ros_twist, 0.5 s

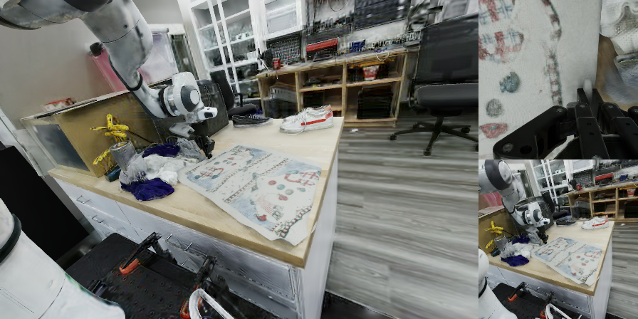R 622 200 19, -1 0 -100, 31 95 0, 9. Camera 55 -361 381, 72 51 -47, 47 -86 -21

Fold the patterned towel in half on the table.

twist: {linear: {x: 0.004, y: 0.001, z: -0.001}, angular: {x: 0.00, y: -0.01, z: 0.00}}
gripper: {position: 0.000}
